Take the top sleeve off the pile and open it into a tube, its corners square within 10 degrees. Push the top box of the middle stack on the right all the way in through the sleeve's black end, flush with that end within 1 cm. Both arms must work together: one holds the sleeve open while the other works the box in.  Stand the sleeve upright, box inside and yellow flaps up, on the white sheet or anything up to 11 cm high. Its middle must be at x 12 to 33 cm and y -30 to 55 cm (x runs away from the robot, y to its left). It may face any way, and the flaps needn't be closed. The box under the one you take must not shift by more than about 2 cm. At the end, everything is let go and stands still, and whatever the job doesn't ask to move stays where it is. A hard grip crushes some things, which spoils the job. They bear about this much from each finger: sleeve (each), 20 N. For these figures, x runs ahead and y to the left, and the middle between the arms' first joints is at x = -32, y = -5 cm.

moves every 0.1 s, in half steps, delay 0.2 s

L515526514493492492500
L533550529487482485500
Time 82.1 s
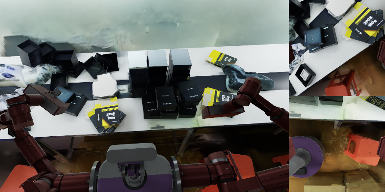C555 R587703361501595530599496509092e662651294 L390678373497582557579537451092e328678339

L551574542480474482500e504508506
L562592552477470478500e508514511
L565596554479470479500
L566596552481472480500
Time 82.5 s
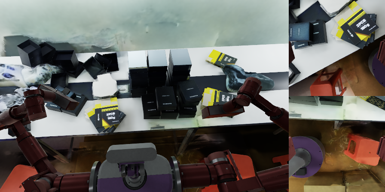C555 R587703361501595530599496509092e662651294 L400692381500589546591519464092e330681342

L569596551483474481500
L568596553484474483500
L568596553485476484500
L567596550486478487500
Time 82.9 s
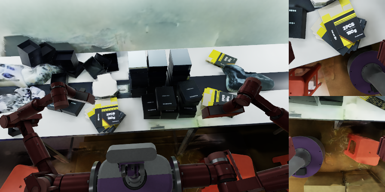C555 R587703361501595530599496509092e662651294 L414712392505594534598501483092e336690348

L568596548487480489500
L570596549488482488500
L569596551488484488500
L567598550487484489500
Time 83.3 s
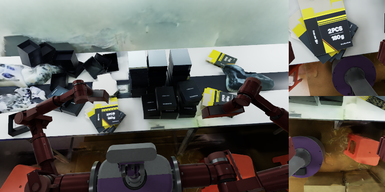C555 R587703361501595530599496509092e662651294 L429733403511596526599489499092e345699355

L567598550486484491500
L566596552488484492500
L567596550489484490500
L567598550489486490500
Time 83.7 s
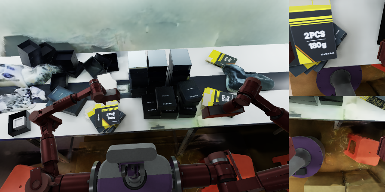C555 R587703361501595530599496509092e662651294 L444753414515597519598483512092e357708360

L566600552487482489500
L564598551486480489500
L550580540487480489500
L536562531491478491500
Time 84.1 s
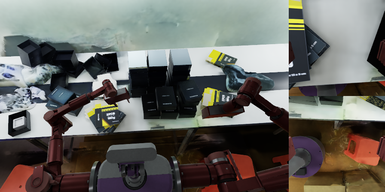C555 R587703361501595530599496509092e662651294 L458774426521597512593476526092e369716363

L502536514495488496500
L477514498
L480506499
L492502503
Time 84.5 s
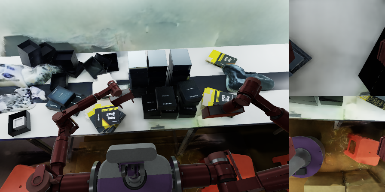C555 R587703361501595530599496509092e662651294 L461782429525596509590474536092e374721364

hold
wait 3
L503520499
L509540495
L509530495
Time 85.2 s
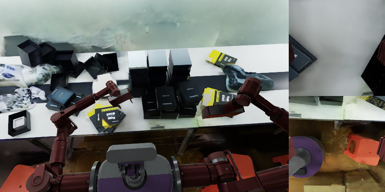C555 R587703361501595530599496509092e662651294 L460784429525596510590474536092e373722363

L507510499
L471502495
L435500488
L420500486
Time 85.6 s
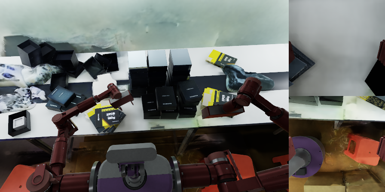C555 R587703361501595530599496509092e662651294 L460788427525596509590473535092e370724362

L419502488
L451502492
L478502496
L492488498
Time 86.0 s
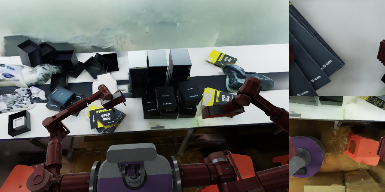C555 R587703361501595530599496509092e662651294 L444788426524597510590474536092e360725358

L496474500
L476472486501502494500
L451472472500504487500
L428474452501506474500
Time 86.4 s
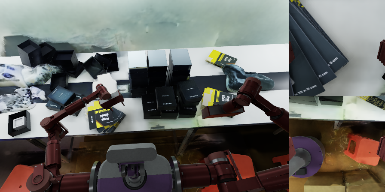C555 R587703361501595530599496509092e662651294 L442783423526596510590472534092e353726354

L416472435502510463500
L409480425500512458500
L410482424500512453500
L411486422500512453500
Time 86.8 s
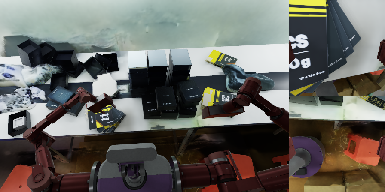C555 R587703361501595530599496509092e662651294 L426777411551586508582449526092e333732336

L412488420501512452500
L415494419499512451500
L412498420497512450500
L430504433498510459500
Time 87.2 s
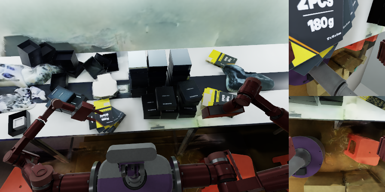C555 R587703361501595530599496509092e662651294 L408774393579561501560422515092e317739310

L444512446499508471500
L472508471499504484500
L494504495
hold
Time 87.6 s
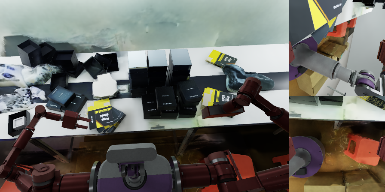C555 R587703361501595530599496509092e662651294 L396775382591541495542410513092e314742297

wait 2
R485492517504490502500 L490518506503500493500
R468484534509480504500 L481538513505500485500
R452478548514470507500 L494542508502500486500
R443474559518462509500 L510540503503500488500
